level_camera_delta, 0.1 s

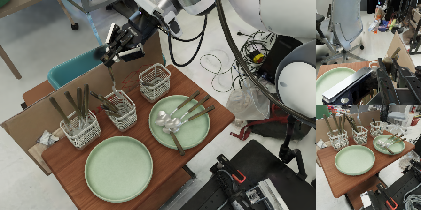R -133 522 483, -72 41 -56, -61 3 79, 15. Camera 822, 0 84 55, 100 0 0

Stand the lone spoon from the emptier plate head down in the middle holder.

R498496507498498508485
